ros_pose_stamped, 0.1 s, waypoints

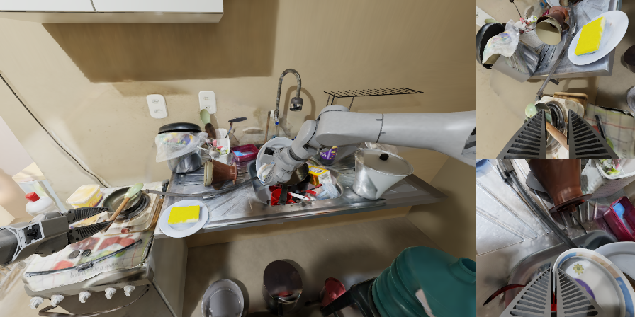R 627 -99 63, 43 27 -86, 89 -28 35, 4. L 427 461 98, 78 -28 -56, -62 -38 -69, 35. Base. Camera 53 26 567, 83 0 -55, -1 -100 -1
right_pose: {position: {x: 0.6267, y: -0.0985, z: 0.0633}, orientation: {x: 0.756, y: 0.600, z: 0.259, w: 0.028}}
right_gripper: {position: 0.0042}
left_pose: {position: {x: 0.4272, y: 0.4606, z: 0.0977}, orientation: {x: -0.697, y: 0.539, z: -0.449, w: 0.146}}
left_gripper: {position: 0.0349}
base: {forward: 0.0000, left: 0.0000, turn_left: 0.000}

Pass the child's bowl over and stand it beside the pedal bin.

right_pose: {position: {x: 0.6186, y: -0.0851, z: 0.0774}, orientation: {x: 0.756, y: 0.597, z: 0.268, w: 0.011}}
right_gripper: {position: 0.0000}
left_pose: {position: {x: 0.4263, y: 0.4603, z: 0.0969}, orientation: {x: -0.697, y: 0.542, z: -0.447, w: 0.145}}
left_gripper: {position: 0.0368}
